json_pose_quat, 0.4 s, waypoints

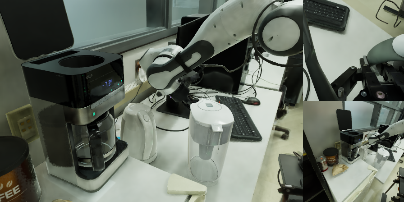R 509 -346 181, -66 -18 -73, -44 88 18, 21. Camera 407 512 654, 31 -84 -44, -94 -35 0
{"arm": {"position": [0.509, -0.346, 0.181], "rotation": [0.370, 0.245, -0.896, 0.000], "gripper": 0.021}}

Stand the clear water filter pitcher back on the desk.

{"arm": {"position": [0.509, -0.347, 0.173], "rotation": [0.367, 0.247, -0.897, 0.002], "gripper": 0.000}}
